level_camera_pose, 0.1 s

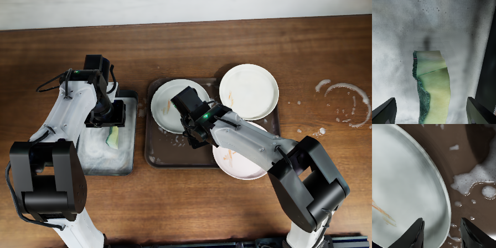R 11 847 314, -16 93 32, 35 36 -87, 33. L -221 822 320, 0 100 1, 100 0 3, 61. Camera 892, -1 93 36, 100 1 0
R503712329484593532535536413033 L445706330500600501600500503061

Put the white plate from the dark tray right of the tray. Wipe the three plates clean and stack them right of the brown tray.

R504716328486595529538532413032 L444711328499600498600501501060
